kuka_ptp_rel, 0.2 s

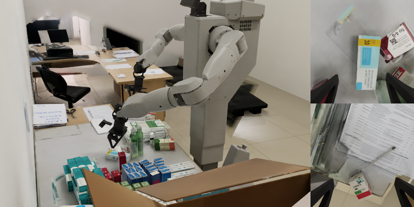R joints -3 -82 36 128 -99 -54 -35, 359 -324 181, 16 7 -98, 42 -91 0, 89. L joints 67 39 -97 -86 95 51 -19, 605 93 104, 16 -19 -97, -61 -79 5, 71. Camera 960 1702 925, -32 -88 -34, -94 34 0

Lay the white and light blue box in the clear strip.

R: GRIP(88.8)
L: PTP_REL {A1 -0.02, A2 -0.84, A3 -0.61, A4 1.03, A5 -1.67, A6 -0.23, A7 2.24}
L: GRIP(72.0)
